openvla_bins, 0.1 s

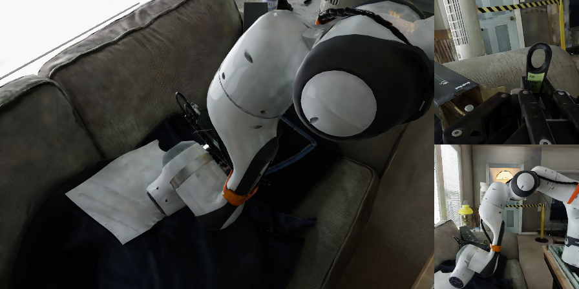R 124 -56 872, 73 -53 43, 67 66 -33, 18. Camera 818, 0 -67 -74

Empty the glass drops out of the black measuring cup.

132 123 127 121 121 134 0
